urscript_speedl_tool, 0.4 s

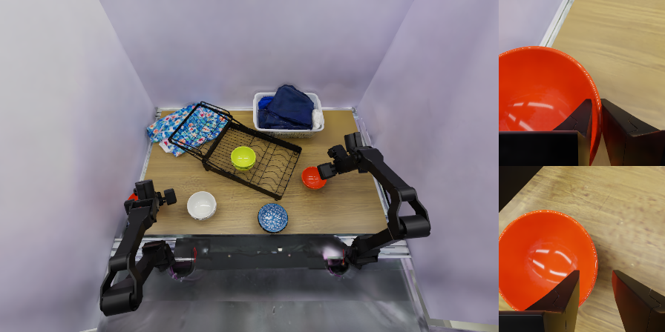R 353 854 472, -24 92 30, 92 12 36, 24. L -409 899 360, -34 76 56, 92 14 37, 4. Camera 957, 0 87 50, 100 -1 0

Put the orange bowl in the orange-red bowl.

speedl(in_tool([0.000, 0.000, 0.000, 0.00, 0.00, 0.00]), a=5) # right
rq_move(185) # right
speedl(in_tool([0.076, 0.042, -0.102, -0.15, 0.04, 0.18]), a=5) # left
rq_move(255) # left
